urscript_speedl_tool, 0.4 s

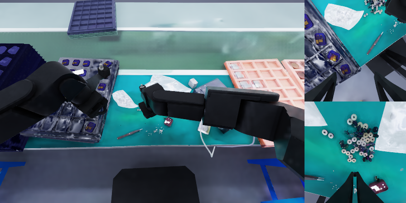R 5 568 261, 0 100 -1, 88 0 47, 5. L -183 401 215, 10 98 14, 79 0 -61, 63. Base. Camera 603, 0 87 50, 100 -1 0

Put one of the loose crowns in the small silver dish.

speedl(in_tool([0.006, 0.006, -0.006, -0.01, 0.02, 0.00]), a=5) # right
rq_move(249) # right
speedl(in_tool([0.000, 0.000, 0.000, 0.00, 0.00, 0.00]), a=5) # left
rq_move(94) # left
set_base([0.000, 0.000, 0.000])
